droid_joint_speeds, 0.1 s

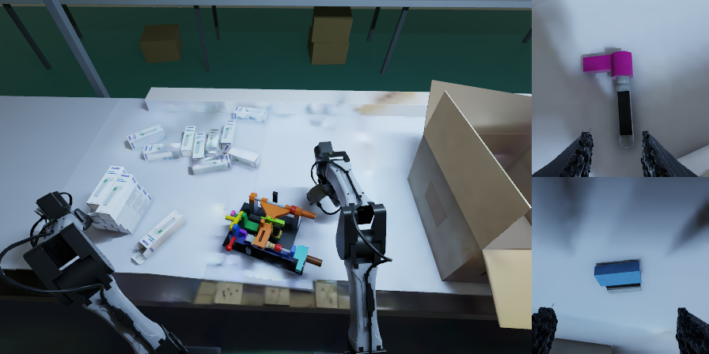R joints 7 140 125 -66 24 -113, 518 -238 66, 19 -39 -90, 89 45 0, 76. L joints 48 124 88 -14 -8 -11, 353 660 58, 32 56 -77, 88 -48 2, 33. Camera -53 -8 872, 62 3 -78, 4 -100 -1

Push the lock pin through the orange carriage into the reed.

[0.00, 0.00, 0.00, 0.00, 0.00, 0.00, 0.19, -0.03, 0.18, 0.15, 0.02, -0.08, -0.05, 0.67]
